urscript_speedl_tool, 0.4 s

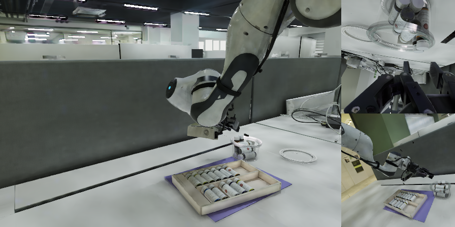R 246 267 860, 72 55 43, -59 14 80, 30. Camera 393, 0 23 97, 100 2 0

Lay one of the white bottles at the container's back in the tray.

speedl(in_tool([0.001, -0.002, -0.001, 0.01, 0.01, -0.01]), a=5)
rq_move(162)
